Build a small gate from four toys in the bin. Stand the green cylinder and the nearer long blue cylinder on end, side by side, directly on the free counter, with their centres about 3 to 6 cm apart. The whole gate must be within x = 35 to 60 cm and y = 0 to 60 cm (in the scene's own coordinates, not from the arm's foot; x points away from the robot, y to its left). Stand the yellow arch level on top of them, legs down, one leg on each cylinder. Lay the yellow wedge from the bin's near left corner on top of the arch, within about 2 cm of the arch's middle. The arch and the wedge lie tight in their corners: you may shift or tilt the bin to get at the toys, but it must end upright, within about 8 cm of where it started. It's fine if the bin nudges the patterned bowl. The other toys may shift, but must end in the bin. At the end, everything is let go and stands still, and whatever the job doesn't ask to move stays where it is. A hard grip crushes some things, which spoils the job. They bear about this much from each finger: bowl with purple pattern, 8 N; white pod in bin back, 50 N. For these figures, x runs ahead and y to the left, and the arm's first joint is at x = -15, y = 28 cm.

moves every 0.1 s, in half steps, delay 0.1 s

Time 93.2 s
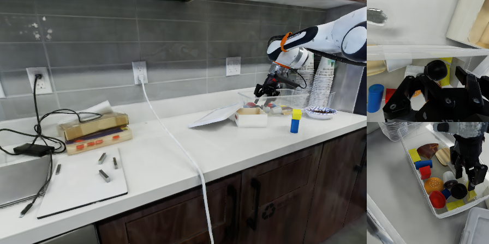C518 R605569514464593505408466480063e640497392

R508472512506512477511
R514472511505512479512e484464490
R517470512508514480510
R513466513508514480500
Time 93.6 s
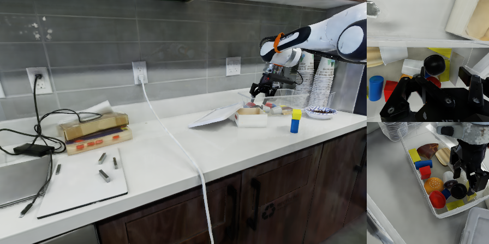C518 R603568517473596510405475481075e636496391

R510466511510514479500
R509466509508512480500
R510468502504510487500
R513470498502508490500
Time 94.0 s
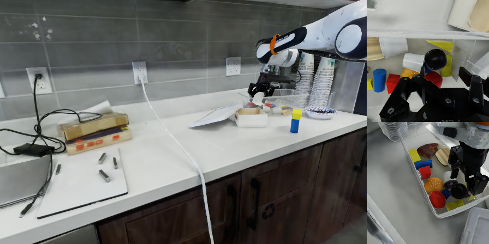C518 R602567520480597516403482483075e634494390

R518472495501508493500
R521472496499508494500
R518472495499508494500
R515472495499508494500
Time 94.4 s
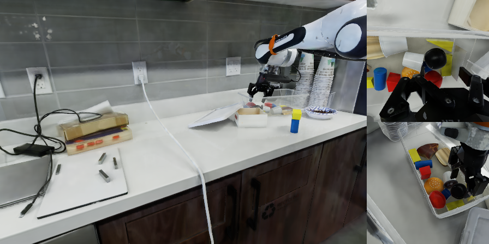C518 R602567520481597517403484484075e633493390

R511476495497506495500
R505482493
R503492492e498490496
R501502493
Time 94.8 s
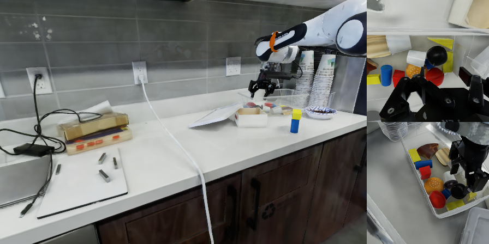C518 R604563520483597518402486486075e633491390

R500506496
R499506498
hold
hold
